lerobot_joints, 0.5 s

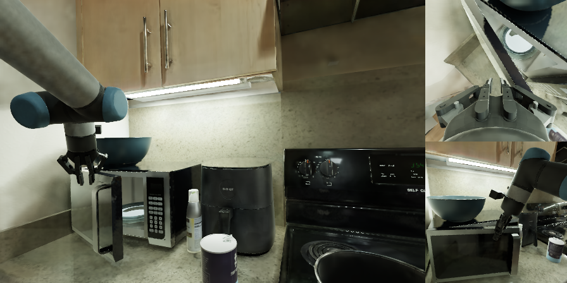R joints -163 -90 112 -131 -80 -24, 464 328 216, 27 26 -93, 69 -73 -1, 19. Camera 22 -299 326, 92 39 0, 39 -92 -3
{"j1.pos": -162.7, "j2.pos": -90.1, "j3.pos": 111.5, "j4.pos": -131.1, "j5.pos": -80.3, "j6.pos": -24.4, "grip.pos": 23}

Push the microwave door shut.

{"j1.pos": -164.3, "j2.pos": -87.5, "j3.pos": 109.1, "j4.pos": -132.2, "j5.pos": -82.2, "j6.pos": -19.8, "grip.pos": 23}
